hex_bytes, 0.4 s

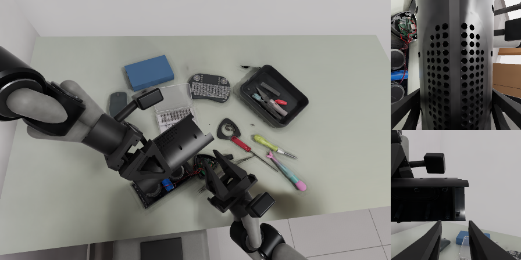R 75 419 97, -58 -42 70, 77 0 64, 29. L -32 393 79, 73 61 -30, 41 -75 -52, 73. Camera 607, 9 93 36, 100 -10 0

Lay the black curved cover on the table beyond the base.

8007E093D7FC7FB7FCAAA7FF806801800800800A5F
